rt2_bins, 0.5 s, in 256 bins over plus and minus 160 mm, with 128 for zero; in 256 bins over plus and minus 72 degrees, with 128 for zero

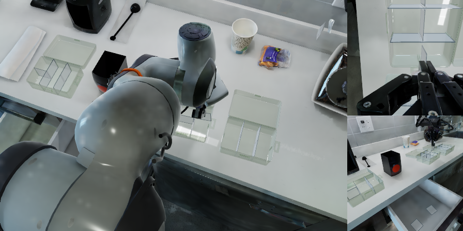R 451 -198 106, -5 -13 -99, 98 -17 -2, 1. Camera -1 -151 962, 45 4 -89, 9 -100 0

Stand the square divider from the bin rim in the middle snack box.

0 128 132 127 130 128 128 255
